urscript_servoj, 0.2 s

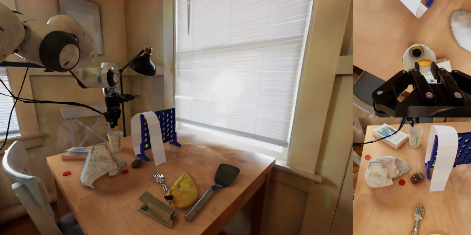R joints 14 48 31 -74 -25 116 -73, 607 429 162, 0 0 -100, -86 -50 0, 30. Camera 174 -503 434, 70 68 -23, 70 -71 0
servoj([0.2498, 0.8438, 0.5348, -1.2840, -0.4441, 2.0211, -1.2693])
rq_move(167)

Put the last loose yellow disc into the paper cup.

servoj([0.2766, 0.8933, 0.5213, -1.2229, -0.4524, 2.0055, -1.2652])
rq_move(254)
